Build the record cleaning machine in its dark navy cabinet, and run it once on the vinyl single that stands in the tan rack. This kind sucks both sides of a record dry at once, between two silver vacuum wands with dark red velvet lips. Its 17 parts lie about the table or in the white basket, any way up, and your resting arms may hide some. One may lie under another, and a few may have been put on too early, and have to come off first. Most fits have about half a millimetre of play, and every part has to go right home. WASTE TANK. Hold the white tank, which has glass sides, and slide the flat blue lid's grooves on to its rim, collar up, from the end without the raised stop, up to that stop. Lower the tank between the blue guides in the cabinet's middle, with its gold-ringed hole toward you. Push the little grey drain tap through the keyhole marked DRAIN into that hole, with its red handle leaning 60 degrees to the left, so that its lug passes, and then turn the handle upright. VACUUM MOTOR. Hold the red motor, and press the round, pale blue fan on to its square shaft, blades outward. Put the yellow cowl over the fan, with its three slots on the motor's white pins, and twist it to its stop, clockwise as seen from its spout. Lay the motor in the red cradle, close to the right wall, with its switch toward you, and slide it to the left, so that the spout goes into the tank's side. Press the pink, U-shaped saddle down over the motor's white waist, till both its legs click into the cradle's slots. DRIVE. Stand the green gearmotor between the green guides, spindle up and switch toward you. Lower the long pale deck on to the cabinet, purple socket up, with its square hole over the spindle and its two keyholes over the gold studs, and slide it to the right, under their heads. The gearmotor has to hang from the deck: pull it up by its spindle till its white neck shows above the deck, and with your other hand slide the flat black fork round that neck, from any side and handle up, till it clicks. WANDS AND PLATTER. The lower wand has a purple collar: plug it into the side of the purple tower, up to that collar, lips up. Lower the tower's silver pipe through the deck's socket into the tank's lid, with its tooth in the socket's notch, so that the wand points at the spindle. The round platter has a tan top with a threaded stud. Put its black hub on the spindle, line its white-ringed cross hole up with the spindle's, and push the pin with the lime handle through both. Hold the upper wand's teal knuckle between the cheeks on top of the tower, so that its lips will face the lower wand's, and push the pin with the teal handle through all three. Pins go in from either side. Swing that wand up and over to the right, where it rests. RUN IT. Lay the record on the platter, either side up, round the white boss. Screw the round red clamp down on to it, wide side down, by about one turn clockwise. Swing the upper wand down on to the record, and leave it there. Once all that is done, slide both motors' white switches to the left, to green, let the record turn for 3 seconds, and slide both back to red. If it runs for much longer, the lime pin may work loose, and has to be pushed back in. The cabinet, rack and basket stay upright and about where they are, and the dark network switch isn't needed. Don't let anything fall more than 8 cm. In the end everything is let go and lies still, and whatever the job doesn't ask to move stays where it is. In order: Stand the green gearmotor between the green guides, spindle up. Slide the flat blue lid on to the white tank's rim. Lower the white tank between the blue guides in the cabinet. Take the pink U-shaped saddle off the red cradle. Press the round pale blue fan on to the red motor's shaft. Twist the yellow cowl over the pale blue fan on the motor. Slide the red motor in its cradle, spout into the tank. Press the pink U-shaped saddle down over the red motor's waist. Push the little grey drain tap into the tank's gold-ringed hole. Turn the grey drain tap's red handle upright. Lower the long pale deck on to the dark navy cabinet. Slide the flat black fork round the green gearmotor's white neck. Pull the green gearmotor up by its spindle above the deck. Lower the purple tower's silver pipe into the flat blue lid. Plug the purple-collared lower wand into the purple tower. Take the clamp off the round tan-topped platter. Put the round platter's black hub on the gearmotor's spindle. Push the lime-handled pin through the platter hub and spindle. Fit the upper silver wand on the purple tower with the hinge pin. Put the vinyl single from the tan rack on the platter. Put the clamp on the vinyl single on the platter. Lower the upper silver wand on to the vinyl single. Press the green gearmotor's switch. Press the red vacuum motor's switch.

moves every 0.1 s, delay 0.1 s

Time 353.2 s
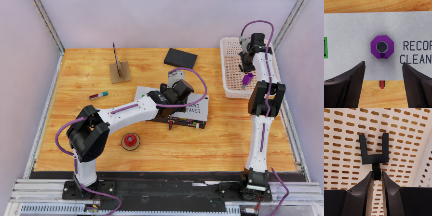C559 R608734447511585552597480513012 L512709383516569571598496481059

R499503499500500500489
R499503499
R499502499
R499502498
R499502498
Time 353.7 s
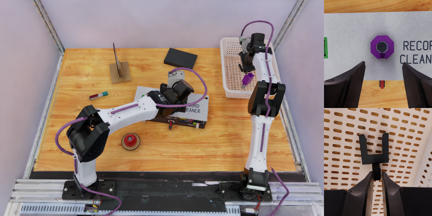C559 R608734448511585552597480513012 L512709383516569571598496481059

R499503498
R499502498
R499503498
R499503498
R500495503504500499490 L498496500499499501500
R501487508509500498490 L496493499
R497478505511499498490 L488485502499497502500
R493469502513497497490 L481477505500495501500
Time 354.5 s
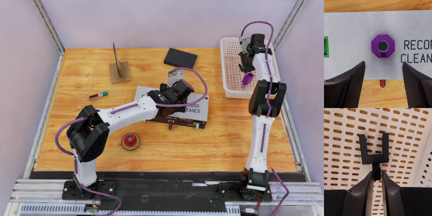C559 R608734448511583554597479512012 L512709383516570570598497481059

R487464495510495498490 L462474512500490500500
R481457491506493499490 L445472519501485499500
R477449493505492499490 L430470523502481498500
R471442495505490499490 L422473522503479498500
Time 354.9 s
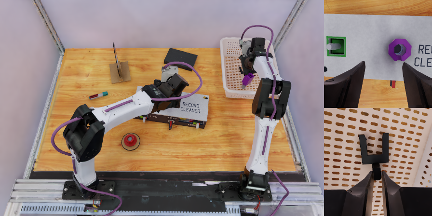C559 R608733443511582555597478513012 L502705387509571570599499488059

R463439490503488499490 L418481519501478499500
R460439486501487500490 L417488517500478500500
R459441483500486500490 L417489518500477500500
R460442481499486500490 L417489517500478500500
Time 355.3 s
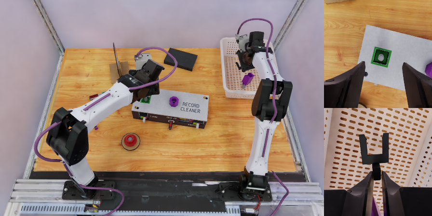C559 R600722440507582557595478521012 L479698395495569572600498509059

R460439481500486500490 L418487516500478500500
R459433483502486500490 L419486516500478500500
R451431482504483500490 L420486516500479500500
R444432481505480501490 L422482518501479499500
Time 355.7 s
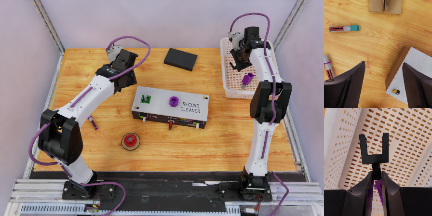C559 R591715435501585553593480531012 L456697402480570568595499530059

R433444474504477501490 L424478521502480499500
R425456469502474501490 L426480522501480499500
R420469463500473501490 L428487522499481499500
R418480457497472501490 L429492520498482499500
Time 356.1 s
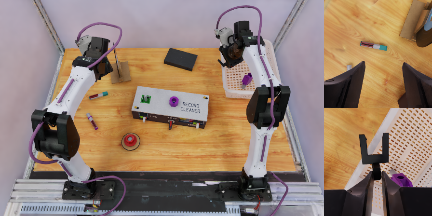C559 R572702429489584553584480550012 L427690410462568562584497554059

R419486454496472501490 L441493516498485499500
R422486454496473501490 L453492513499488499500
R423485454496473501490 L475494508500494499500
R423482455497473501490 L489496504500497499500
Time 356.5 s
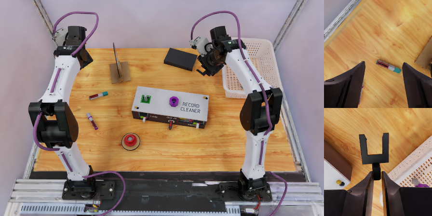C559 R548702417477588542568484571012 L407688416451568554573497569059

R424484455497473502490 L498499500
R424485456498473502490
R427488458498474503490 L501498501
R428491462499475503490 L501498501
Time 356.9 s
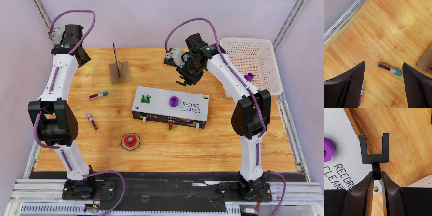C559 R525703404468590530548488587012 L406688416451569553572498570059

R433495466498477503490 L501498502
R438502470498479502490 L502498501
R452505476497484501490 L502499501
R464503481498487501490
